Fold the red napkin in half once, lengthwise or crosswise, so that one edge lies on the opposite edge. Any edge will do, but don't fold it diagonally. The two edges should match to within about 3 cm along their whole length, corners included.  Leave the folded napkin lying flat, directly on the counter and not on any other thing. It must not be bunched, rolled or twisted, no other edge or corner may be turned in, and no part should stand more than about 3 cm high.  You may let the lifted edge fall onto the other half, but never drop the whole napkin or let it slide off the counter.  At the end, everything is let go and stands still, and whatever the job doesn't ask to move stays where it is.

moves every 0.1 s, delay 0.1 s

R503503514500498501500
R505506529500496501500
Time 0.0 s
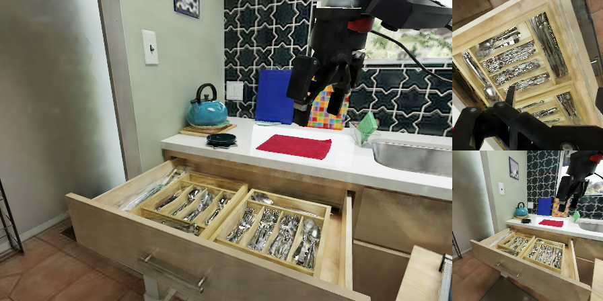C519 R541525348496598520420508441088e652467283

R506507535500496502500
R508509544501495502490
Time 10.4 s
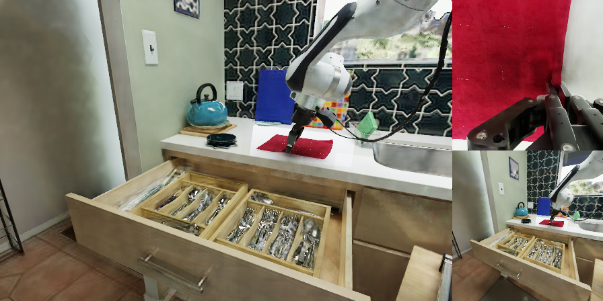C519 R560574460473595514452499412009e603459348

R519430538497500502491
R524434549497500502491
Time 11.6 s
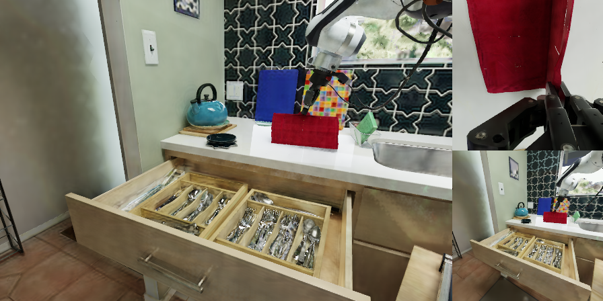C519 R581545488470595507448490415009e605467364

R506523553501495501491
R502521546501495501491
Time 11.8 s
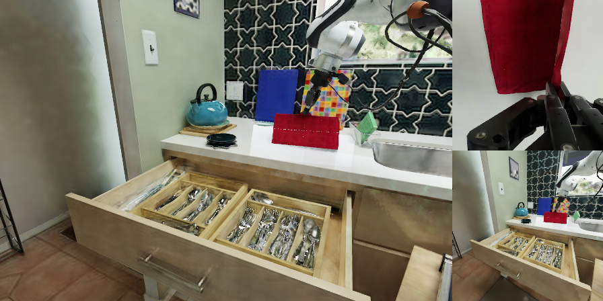C519 R583546493470595506448489415009e605470369

R501527544501495502491
R500532543502495502491
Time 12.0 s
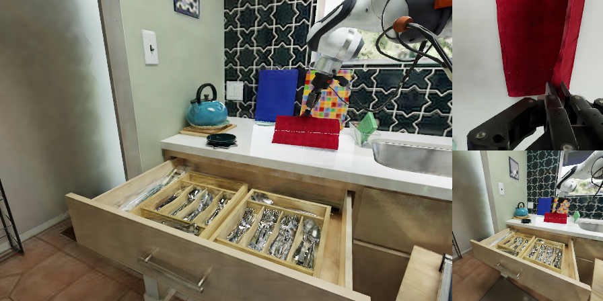C519 R586549498470595506448489415009e605474374

R501537544502495502491
R498531536502495502491
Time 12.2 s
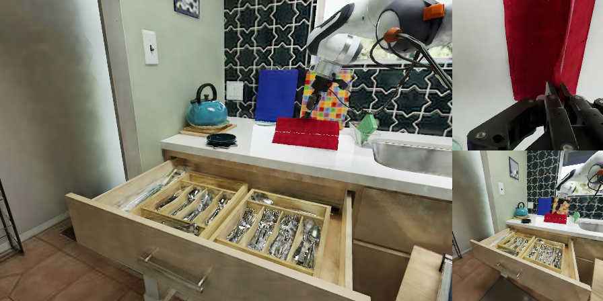C519 R588552502470595506448489415009e606478378

R496534532502495502491
R493533528502495502491
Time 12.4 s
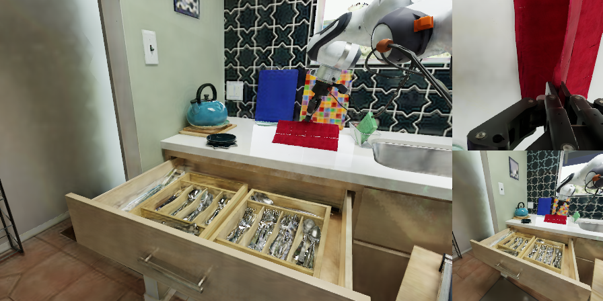C519 R590557506470595506448489415009e606483382

R492533526502496502491
R491531524502496502491
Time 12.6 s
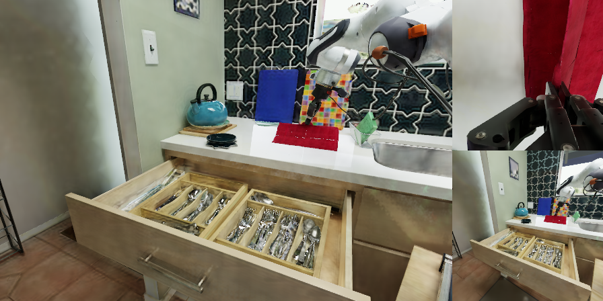C519 R591561508470595506449489415009e607486385

R491525522502496502491
R489522519503496502491
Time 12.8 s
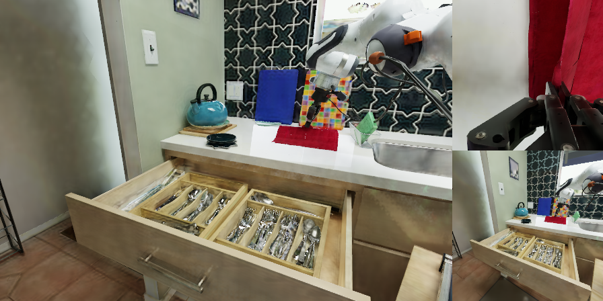C519 R592564510471595505448489415009e607488387

R488520517503495502491
R488519516503495503491
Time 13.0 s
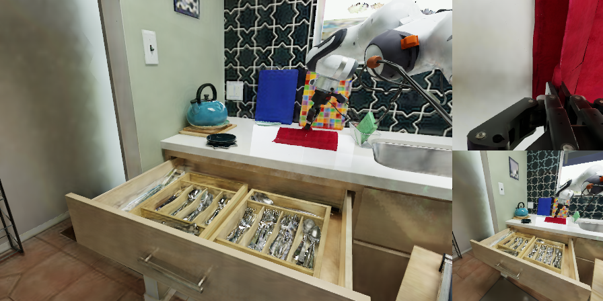C519 R593566511471596505448488415009e607490388

R488518515503496503491
R488519515503496503491
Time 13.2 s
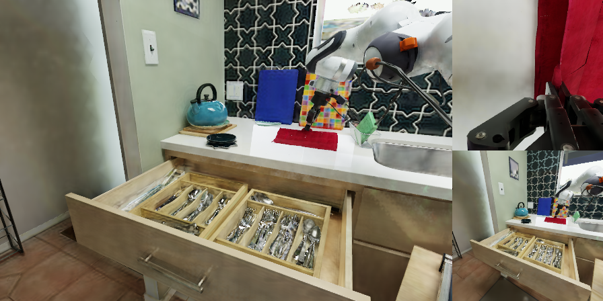C519 R593568511471596504449488415009e608491389

R488519515503496502491
R488520515504496502491
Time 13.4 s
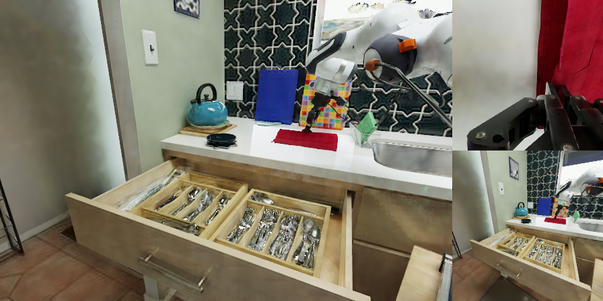C519 R593569511471595504449488415009e608492389

R487517515504496502491
R487515514504496502491
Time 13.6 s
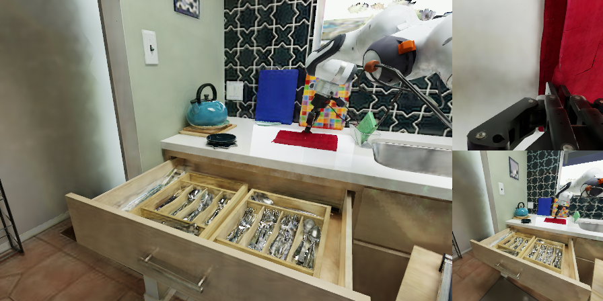C519 R593570511471596504449488415009e608493390

R487512514504496503491
R487510514504496503491
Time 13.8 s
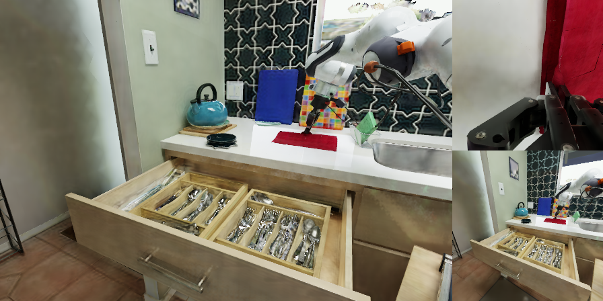C519 R593571512471596504449488415009e608493390

R487509514504497503491
R488510514504497502491
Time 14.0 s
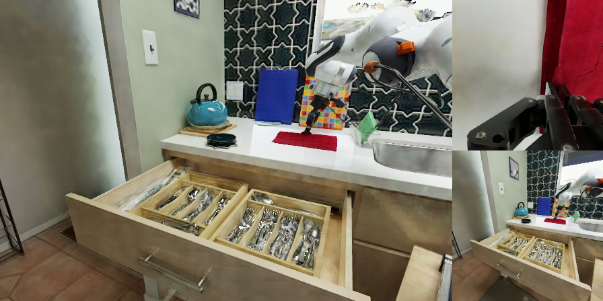C519 R593571512470595504450488415009e608493390

R490510512503497501491
R493508509502498501491
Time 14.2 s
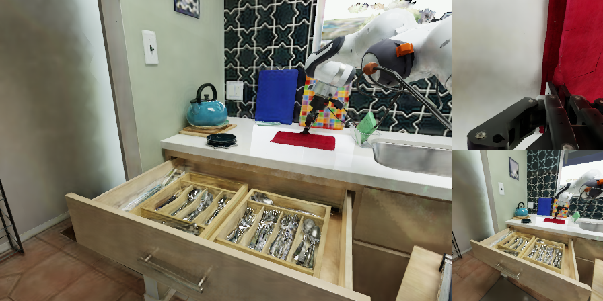C519 R591572513469595505451488414009e608494390

R496504505
R499500503
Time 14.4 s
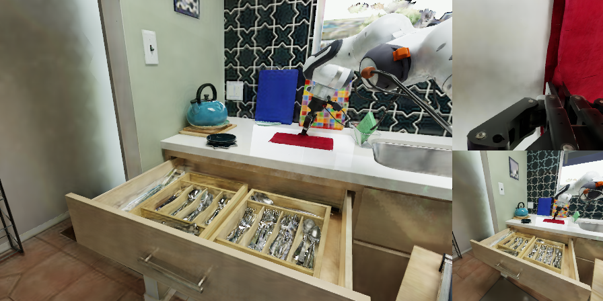C519 R590574515468595506452489413009e607496391

R501497500
R502496499
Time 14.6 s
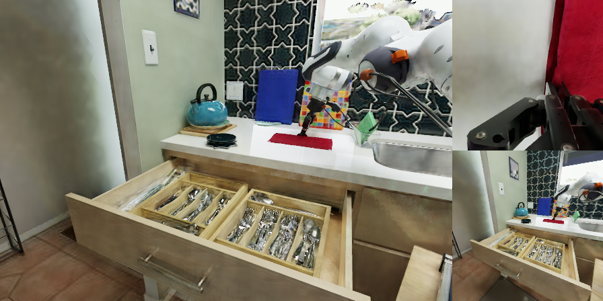C519 R589575515468595506452490413009e607497392

R502497498
R502499497
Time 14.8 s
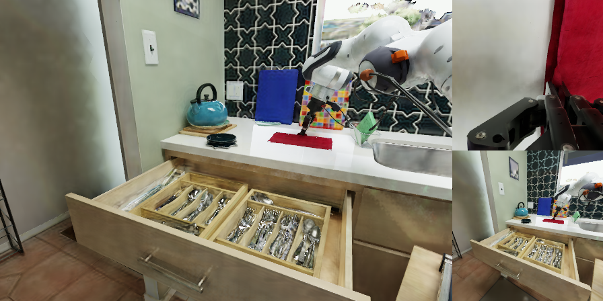C519 R589574516468595507452490413009e607497392

R501499496
R500499496
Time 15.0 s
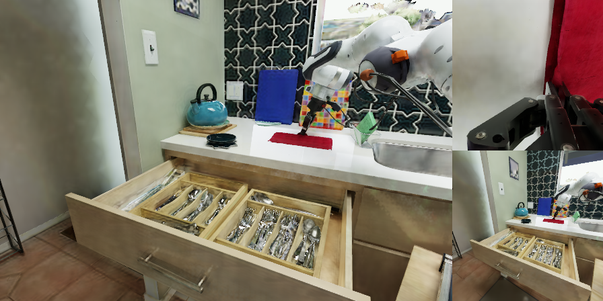C519 R590574516468595507452490413009e608497392

R500499496
R500499496
R500499496
R500499496
R500499496
R500499496
R500499496
R500500496
R499500497
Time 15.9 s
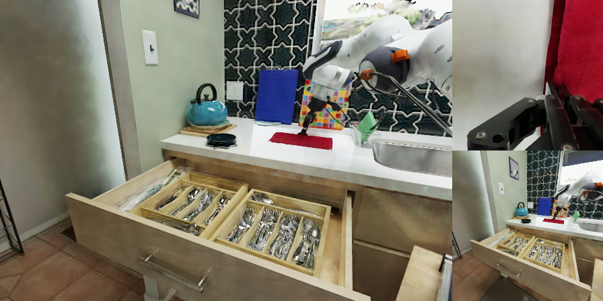C519 R590574516468595506452490413009e608497392

R499500498
hold
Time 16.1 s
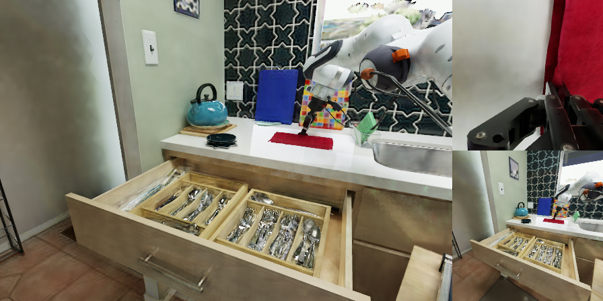C519 R590574515468595506452489413009e608497392

R499501500500500499521
R499501500500500499521
